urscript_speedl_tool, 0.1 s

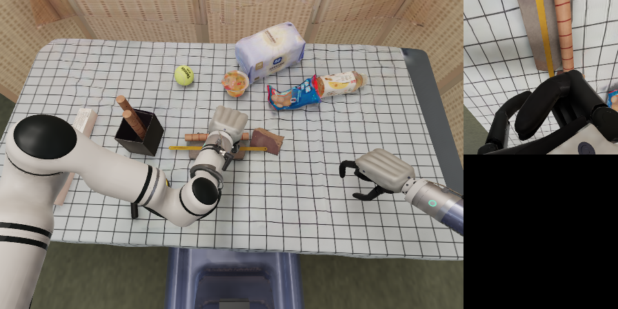R 301 619 157, -46 86 -21, -43 0 90, 46, tips -9 86 126, -20 126 145, -22 77 84, -37 81 73, -51 82 59. L 13 617 281, 29 96 -7, 20 1 98, 24, tips -4 92 121, 16 116 145, 16 79 82, 31 83 70, 47 86 60. Camera 739, -1 93 36, 100 1 0

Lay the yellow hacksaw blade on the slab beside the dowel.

speedl(in_tool([0.000, 0.000, 0.000, 0.00, 0.00, 0.00]), a=5) # right
rq_move(128) # right
set_thumb([0.000, 0.000, 0.000]) # right
set_index([0.000, 0.000, 0.000]) # right
set_middle([0.000, 0.000, 0.000]) # right
set_ring([0.000, 0.000, 0.000]) # right
set_little([0.000, 0.000, 0.000]) # right
speedl(in_tool([0.048, -0.038, -0.069, 0.04, 0.01, 0.15]), a=5) # left
rq_move(180) # left
set_thumb([0.000, 0.000, 0.000]) # left
set_index([0.000, 0.000, 0.000]) # left
set_middle([0.000, 0.000, 0.000]) # left
set_ring([0.000, 0.000, 0.000]) # left
set_little([0.000, 0.000, 0.000]) # left
